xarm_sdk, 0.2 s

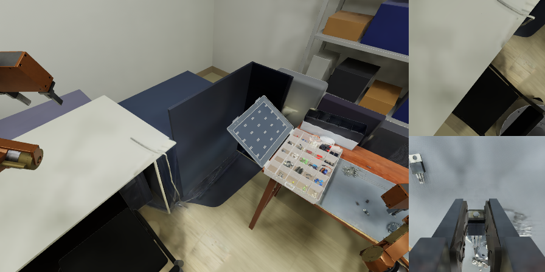R 460 -662 55, 0 0 -100, 4 -100 0, 9. L 606 457 408, 34 -2 -94, -1 -100 2, 84. Base. Camera 163 -3 728, 70 1 -72, 1 -100 0
right.set_servo_cartesian([459.5, -662.2, 55.4, -179.8, -0.2, 2.2])
right.set_gripper_position(88)
left.set_servo_cartesian([606.1, 456.6, 407.8, 178.8, -19.7, -0.3])
left.set_gripper_position(849)
base.move(0.0, 0.0, 0.0)

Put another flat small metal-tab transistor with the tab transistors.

right.set_servo_cartesian([465.4, -655.3, 74.6, -179.8, -0.6, 2.2])
right.set_gripper_position(47)
